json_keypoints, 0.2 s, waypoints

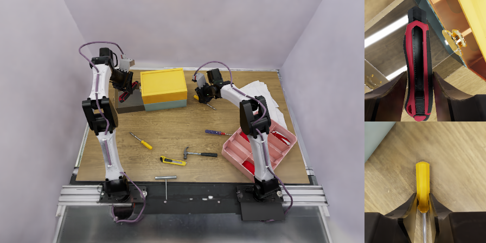R 523 -67 18, 41 49 -77, 77 -63 0, 17. L 509 324 118, 33 -39 -86, -45 -87 22, 35. Camera -156 50 961, 49 -1 -87, 0 -100 1
{"right": {"points": [474.3, -126.3, 110.2, 509.0, -55.3, 18.1, 537.5, -78.6, 18.2]}, "left": {"points": [469.2, 370.0, 221.7, 496.2, 299.7, 124.3, 520.9, 347.4, 112.3]}}

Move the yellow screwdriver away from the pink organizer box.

{"right": {"points": [475.0, -130.7, 162.3, 504.8, -61.6, 68.3, 521.8, -72.2, 68.0]}, "left": {"points": [466.2, 369.7, 200.6, 503.9, 314.9, 100.3, 513.1, 332.2, 96.3]}}
